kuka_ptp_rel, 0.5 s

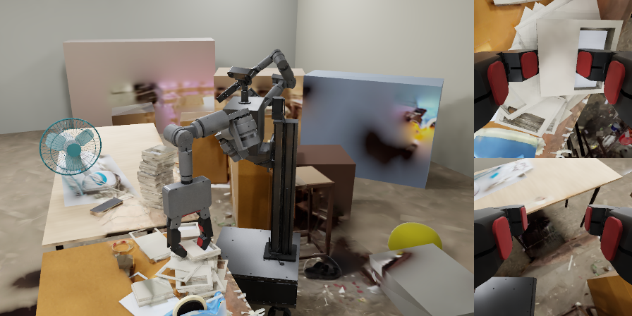R joints 132 38 134 111 137 -101 -136, 298 -464 368, 77 0 -63, -1 -100 -1, 106. L joints -143 34 164 -77 -113 81 91, 150 863 60, -1 -1 -100, -74 -68 1, 40. Torso joints 507. Base. Head 61 34. Camera -264 2218 950, 16 -93 -34, -99 -17 0

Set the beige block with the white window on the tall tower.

L: PTP_REL {A1 1.52, A2 0.24, A3 -4.61, A4 2.11, A5 -0.02, A6 3.99, A7 0.58}
L: GRIP(30.1)
